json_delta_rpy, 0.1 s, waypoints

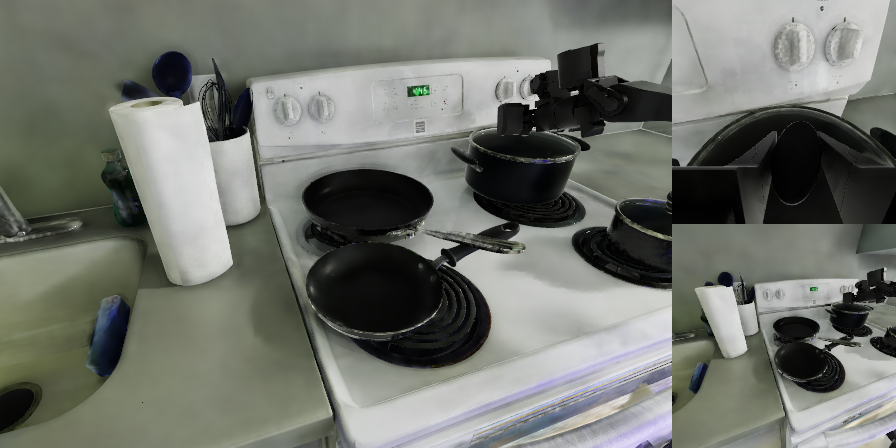R 639 40 169, 90 -23 -37, -24 -97 1, 32. Camera 15 682 401, 81 -25 -53, -31 -95 -2

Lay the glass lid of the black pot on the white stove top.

{"arm": {"position": {"x": -4.1, "y": 0.2, "z": 20.6}, "rotation": {"roll": 0.1, "pitch": -1.0, "yaw": 0.3}, "grip": 0.29}}
